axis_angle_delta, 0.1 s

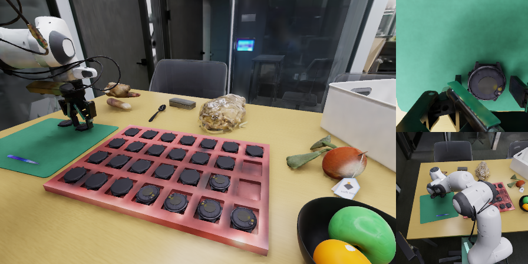R 540 341 17, -2 -1 -100, -15 99 -1, 60. Camera 156 -345 330, 78 41 -47, 46 -89 -2

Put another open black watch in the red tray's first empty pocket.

position: 0.1 0.2 0.1; rotation: 0.71 -0.71 0.04 0.8; gripper: 5.6
